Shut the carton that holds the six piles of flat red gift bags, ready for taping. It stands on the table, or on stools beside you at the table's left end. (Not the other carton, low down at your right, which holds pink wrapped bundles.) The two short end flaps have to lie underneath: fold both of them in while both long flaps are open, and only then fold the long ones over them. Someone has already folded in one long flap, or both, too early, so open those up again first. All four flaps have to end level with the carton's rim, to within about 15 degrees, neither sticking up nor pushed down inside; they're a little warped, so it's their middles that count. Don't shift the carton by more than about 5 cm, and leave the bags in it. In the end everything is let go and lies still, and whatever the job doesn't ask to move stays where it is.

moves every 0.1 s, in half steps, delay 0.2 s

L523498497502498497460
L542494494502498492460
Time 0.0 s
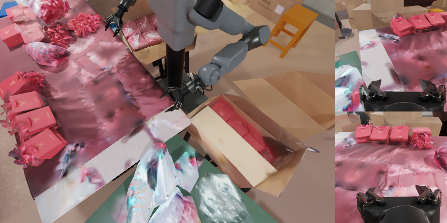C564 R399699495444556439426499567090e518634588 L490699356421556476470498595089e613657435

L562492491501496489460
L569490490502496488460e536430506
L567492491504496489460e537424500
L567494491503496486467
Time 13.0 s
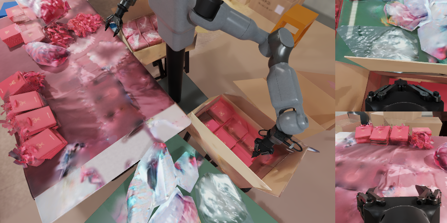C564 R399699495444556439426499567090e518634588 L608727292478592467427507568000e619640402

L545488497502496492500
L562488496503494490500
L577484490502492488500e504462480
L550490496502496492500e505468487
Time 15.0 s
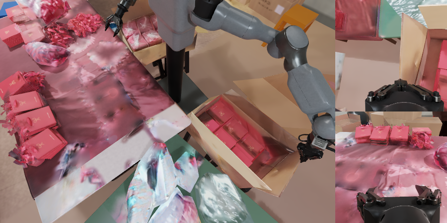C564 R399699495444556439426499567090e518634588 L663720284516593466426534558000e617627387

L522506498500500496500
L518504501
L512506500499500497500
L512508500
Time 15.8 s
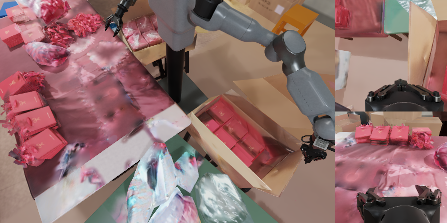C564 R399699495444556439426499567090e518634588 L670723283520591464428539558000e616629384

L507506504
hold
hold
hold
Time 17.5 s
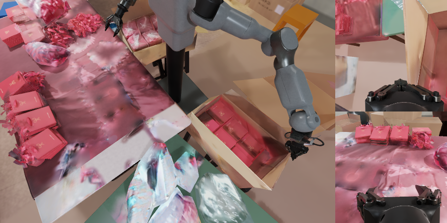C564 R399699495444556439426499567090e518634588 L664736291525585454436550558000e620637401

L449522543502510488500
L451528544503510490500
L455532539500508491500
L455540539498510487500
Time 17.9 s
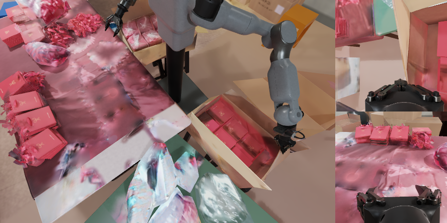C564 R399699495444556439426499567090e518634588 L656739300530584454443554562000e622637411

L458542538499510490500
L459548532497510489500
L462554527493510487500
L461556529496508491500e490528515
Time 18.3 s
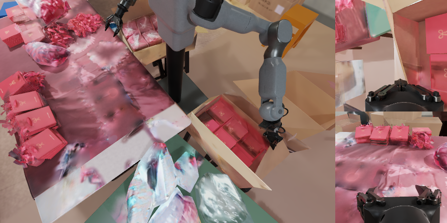C564 R399699495444556439426499567090e518634588 L649746306535580451453560565000e622640417

L469558524494510490500e487534511
L471564516490512485500
L480556519494506490500
L487546511497506494500
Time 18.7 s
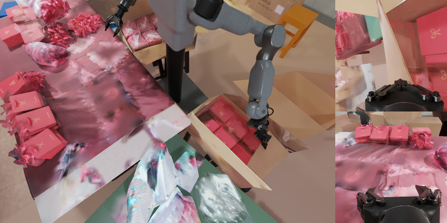C564 R399699495444556439426499567090e518634588 L642758310539571442467570563000e619648420

L493544501493506492500
L492544510495506493500
L492530510496504495500
L497508510494506494500
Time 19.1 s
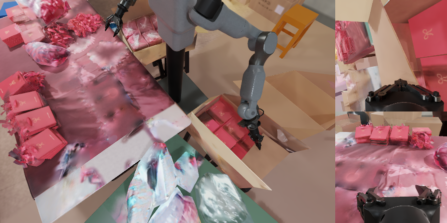C564 R399699495444556439426499567090e518634588 L640766311540567437474574562000e615655421

L495496513492508493500
L490470534488512489500
L483448550485516485500
L478464568490514490500
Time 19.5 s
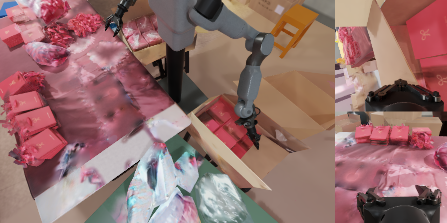C564 R399699495444556439426499567090e518634588 L638764312539558429484581557000e614656426

L471482569494512494500
L468490569496512495500
L483494543497508496500
L485500544500506500500
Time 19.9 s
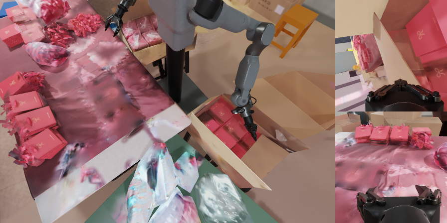C564 R399699495444556439426499567090e518634588 L633758324536551422494585553000e616652437

L476498555498510499500e496486544
L473506577501510498500e495482550
L483504550
L482504545502506501500
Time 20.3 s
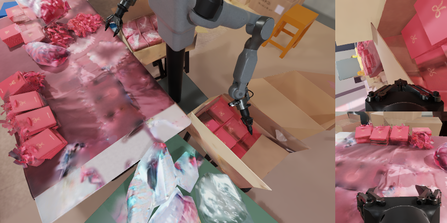C564 R399699495444556439426499567090e518634588 L628758337531550419499585552000e616648445

L477504558502510501500
L478510577504510500500
L486504550
L484504549502506501500e510476499
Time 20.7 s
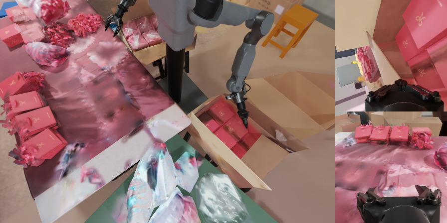C564 R399699495444556439426499567090e518634588 L623759347526551418502585553000e616645450

L479504559502510501500e513470498
L477512574506510501500
L484506549503506502500
L486506550503506504500
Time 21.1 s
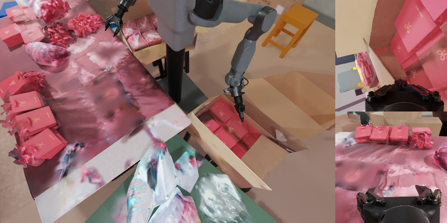C564 R399699495444556439426499567090e518634588 L619760358520552417505584554000e617640452

L482504561504510505500e514470492
L481510579507510504500e516466488
L486506550506508501500
L488508551507506504500
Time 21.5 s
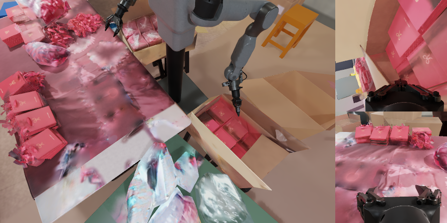C564 R399699495444556439426499567090e518634588 L615761369513554417506583555000e618636454

L485504560506510506500
L485506576509510505500e512474486
L493504553505506503500e514482476
L489506549506508506500
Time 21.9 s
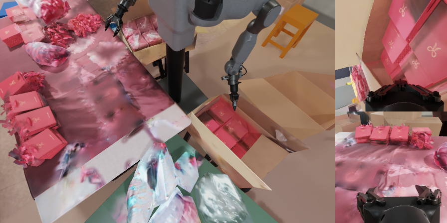C564 R399699495444556439426499567090e518634588 L611762379507557418506582557000e619632453

L486506563510510508500
L490506577510510508500
L497504551507506504500
L496506553507506504500e508492482
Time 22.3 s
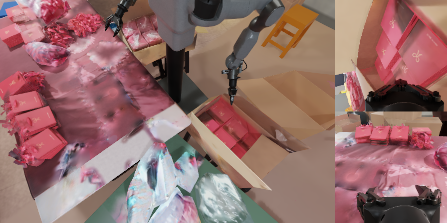C564 R399699495444556439426499567090e518634588 L607763392497561421506579561000e621629450

L488504562509508509500e508492477
L489508578512510511500
L496504553506506506500
L498508549506504506500
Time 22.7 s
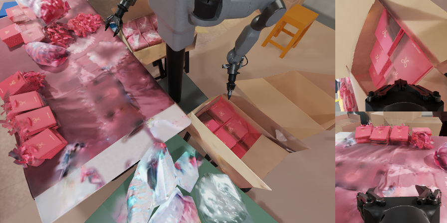C564 R399699495444556439426499567090e518634588 L605764402490565424505576564000e622627449

L490512563509504512500e502506492
L490514577511506513500e501508489
L493510549507506508500
L493522542507502508500
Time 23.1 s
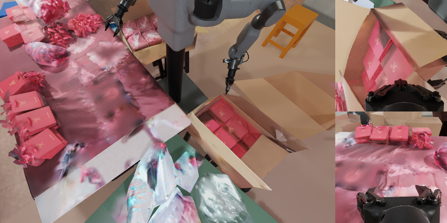C564 R399699495444556439426499567090e518634588 L603766414482567428502573568000e622628448

L487536548508502514500
L485544560510502515500
L497528537507502508500e495530493
L497540519505500507500e492542486
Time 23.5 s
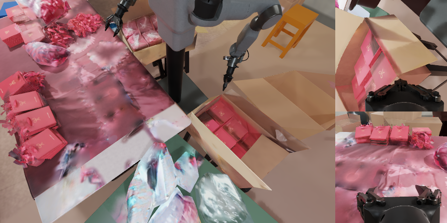C564 R399699495444556439426499567090e518634588 L599772425473570434496568573000e620633448

L491560509506500510500
L486566508505498512500
L497544510503498506500
L500536504501498503500
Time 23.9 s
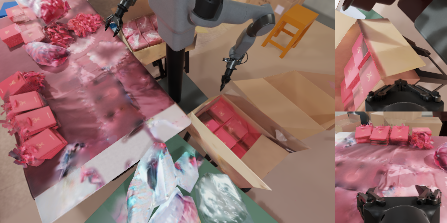C564 R399699495444556439426499567090e518634588 L597782427467569436490565575000e618643447

L497534496501498503500
L492532493501496503500e486536488
L496526495e488530484
L492522498501500503500
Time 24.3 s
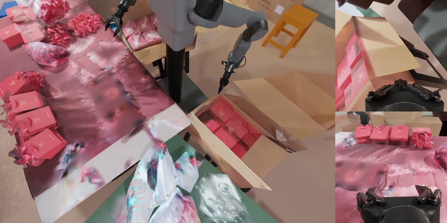C564 R399699495444556439426499567090e518634588 L596788427467569435488565575000e614650448

L497514498
L500510500
L497510501501498503500
L497510498
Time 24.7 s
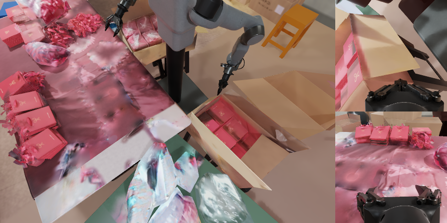C564 R399699495444556439426499567090e518634588 L595792426466569435487564575000e612654446

L497510498
L498510499500498500500e492518489
L497510501e493518487
L496506500
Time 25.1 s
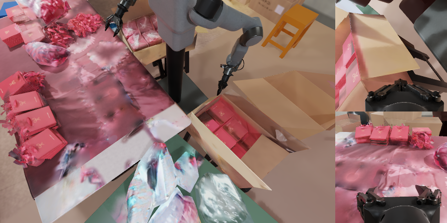C564 R399699495444556439426499567090e518634588 L595793425466568435485564575000e611656446

hold
hold
hold
L497516489496494503500
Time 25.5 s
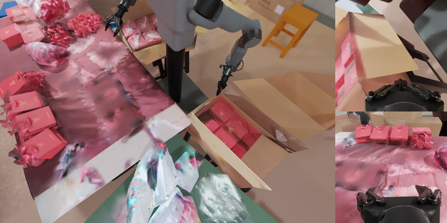C564 R399699495444556439426499567090e518634588 L594794425466568435484564575000e610659444

L491532479494488506500
L483546465494484510500
L486550456495484513500
L494532469496490507500
L480512498500494512500
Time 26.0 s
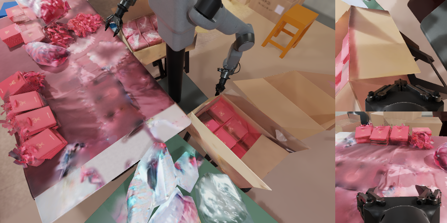C564 R399699495444556439426499567090e518634588 L591802419468563430472565571000e604667445

L463500521504492521500e485516498
L452488537508494523500e501500498
L447478551511498522500
L453476543508498518500
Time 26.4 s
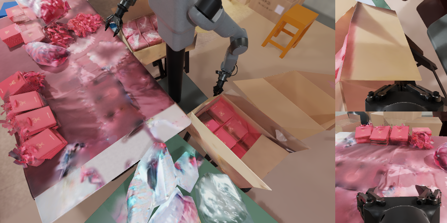C564 R399699495444556439426499567090e518634588 L586803421464561429461560570000e600671446

L453460547508494518500
L451442555510490519500
L454426554510488519500
L461416542506486517500e541444500
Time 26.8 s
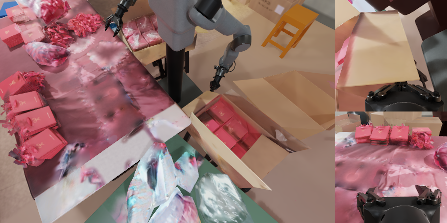C564 R399699495444556439426499567090e518634588 L579797429460560431453551572000e604666447

L471408527506484515500e541440496
L476406523507484513500
L489402508503482511500
L497402496501482510500
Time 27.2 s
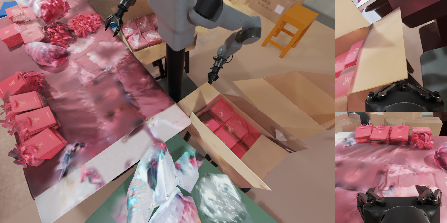C564 R399699495444556439426499567090e518634588 L573777437461559429440542568000e613652447

L511406481501482507500
L521410470500482504500e531412501
L531416456499482502500e526412503
L538422448499482502500
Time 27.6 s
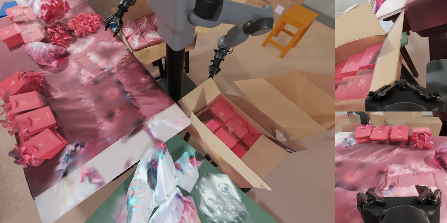C564 R399699495444556439426499567090e518634588 L574761435467558426431538561000e619639446

L537440445497484501500
L537454445497486501500e510444494
L532466454498488499500e504450505
L539474451497486496500
